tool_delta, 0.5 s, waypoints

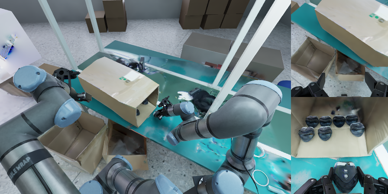R 85 864 587, -52 76 39, 61 1 79, 55. L -328 517 427, -2 89 46, 100 -1 7, 87. Camera 926, 0 75 66, 100 1 0

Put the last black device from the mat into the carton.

R569494575497500495486 L500500500500500500501
